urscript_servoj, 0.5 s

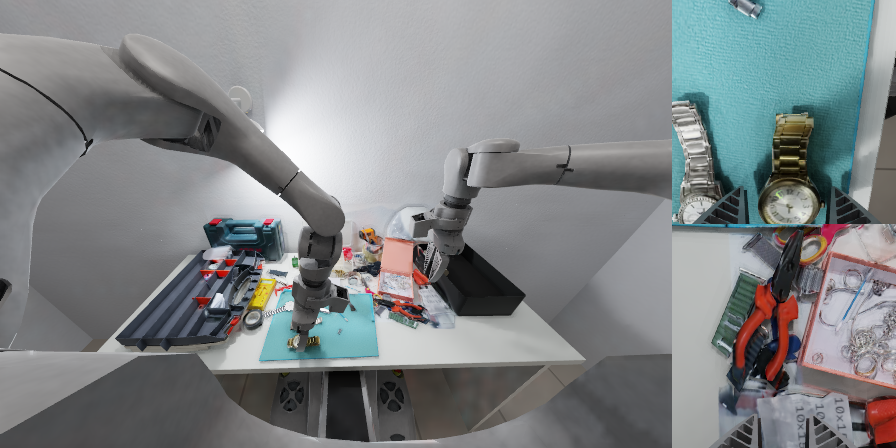R joints 18 -68 -106 -124 11 -57 78, 189 -269 155, 0 0 -100, 100 -4 0, 26. L joints -30 12 133 -117 -112 58 11, 65 124 30, -2 21 -98, -100 -8 0, 48. Base. Camera -238 24 585, 86 0 -50, 0 -100 0
servoj([0.3151, -1.1941, -1.8535, -2.1708, 0.1904, -0.9905, 1.3679]) # right
rq_move(199) # right
servoj([-0.5223, 0.2074, 2.3278, -2.0455, -1.9586, 1.0165, 0.1865]) # left
rq_move(153) # left
set_base([0.000, 0.000, 0.0000])

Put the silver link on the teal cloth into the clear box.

servoj([0.2935, -1.1583, -1.8304, -2.1977, 0.2262, -1.0767, 1.3306]) # right
servoj([-0.5376, 0.2047, 2.3153, -2.0505, -1.9646, 1.0208, 0.1803]) # left
rq_move(150) # left
